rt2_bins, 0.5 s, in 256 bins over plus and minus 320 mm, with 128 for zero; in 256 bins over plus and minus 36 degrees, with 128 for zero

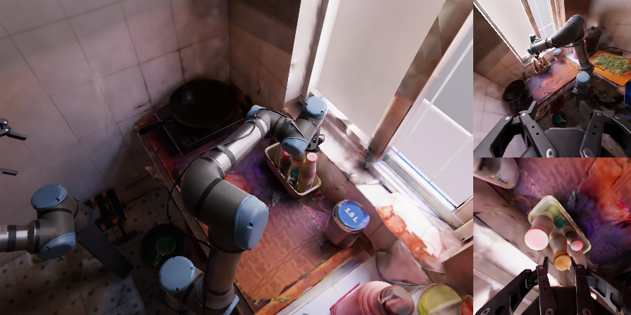R 664 -442 232, 21 7 -97, -34 94 -1, 45. L -9 91 634, 50 -54 -68, -85 -47 -25, 88. Camera -153 -593 1291, 49 28 -82, 49 -87 0

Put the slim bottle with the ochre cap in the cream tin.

0 115 131 163 129 127 128 0 128 128 128 128 128 128 0
